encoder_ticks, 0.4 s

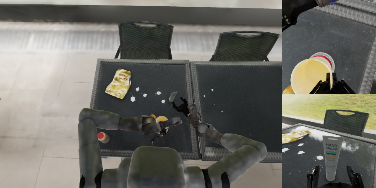R joints 49 61 -109 -87 61 -42 -16, 475 -221 97, 85 49 -19, 50 -87 -1, 65. L joints -76 15 102 -110 -104 50 37, 273 -109 124, 11 -39 -91, -97 -26 0, 4. Camera 64 31 1231, 39 1 -92, -2 -100 -2
2609,2741,806,1055,2745,1566,1867,65,1185,2216,3211,792,862,2622,2468,4

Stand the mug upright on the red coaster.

2609,2741,806,1055,2745,1566,1867,65,1183,2201,3233,805,870,2601,2460,0
